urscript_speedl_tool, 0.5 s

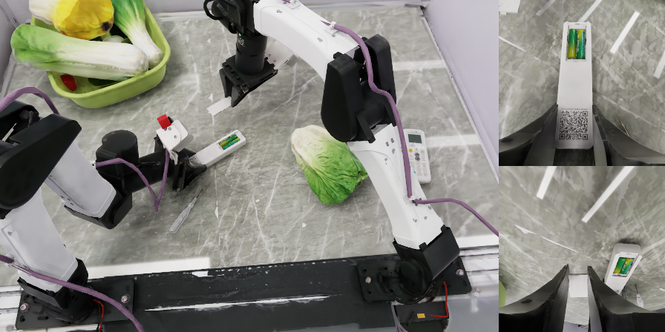R -29 645 534, -5 100 6, 60 7 -80, 22. L -109 693 399, 77 30 56, 59 -1 -80, 35. Camera 715, 0 87 49, 100 0 0

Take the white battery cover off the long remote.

speedl(in_tool([0.000, 0.001, 0.039, -0.06, 0.00, 0.00]), a=5) # right
rq_move(208) # right
speedl(in_tool([0.000, 0.000, 0.000, 0.00, 0.00, 0.00]), a=5) # left
rq_move(194) # left
